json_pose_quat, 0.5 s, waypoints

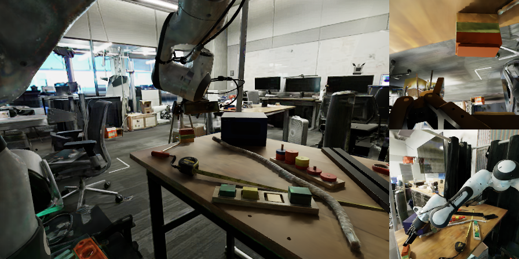R 627 418 115, 28 61 -74, -92 40 -2, 80. Camera 62 -300 259, 63 75 -21, 76 -65 -2
{"arm": {"position": [0.627, 0.418, 0.115], "rotation": [0.305, -0.513, 0.780, 0.190], "gripper": 0.080}}

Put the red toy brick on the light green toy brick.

{"arm": {"position": [0.612, 0.397, 0.165], "rotation": [0.192, -0.528, 0.817, 0.128], "gripper": 0.079}}
